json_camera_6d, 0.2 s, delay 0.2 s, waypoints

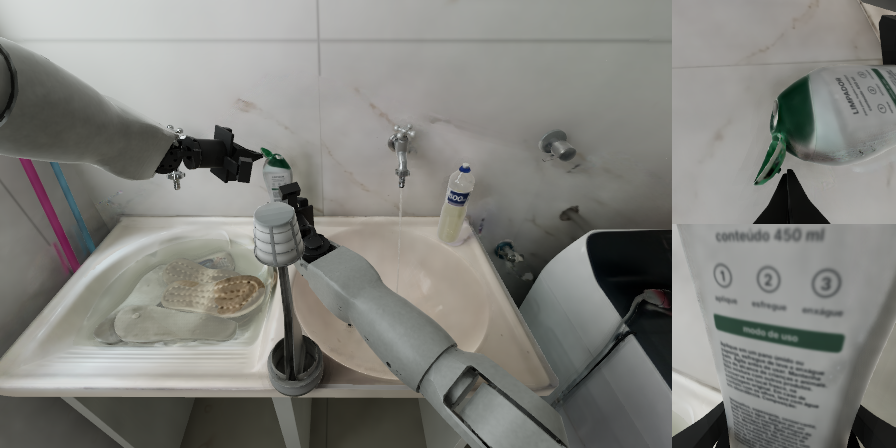R -140 -52 839, -46 -56 68, 89 -30 35, 56. L -177 -155 747, 68 -12 73, -26 88 39, 0. Base. Head 0 40. Camera 611, 0 -76 -65
{"right": {"position": [-0.140, -0.052, 0.839], "rotation": [-0.005, -0.770, -0.638, 0.886, -0.299, 0.354], "gripper": 0.056}, "left": {"position": [-0.177, -0.155, 0.747], "rotation": [0.689, 0.458, -0.562, -0.263, 0.880, 0.395], "gripper": 0.000}, "base": [0.000, 0.000, 0.000], "head": [0.000, 0.705]}

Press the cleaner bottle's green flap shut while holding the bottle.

{"right": {"position": [-0.141, -0.052, 0.839], "rotation": [-0.009, -0.771, -0.637, 0.886, -0.301, 0.352], "gripper": 0.041}, "left": {"position": [-0.164, -0.169, 0.742], "rotation": [0.691, 0.460, -0.557, -0.262, 0.878, 0.400], "gripper": 0.000}, "base": [0.000, 0.000, -0.001], "head": [0.000, 0.707]}
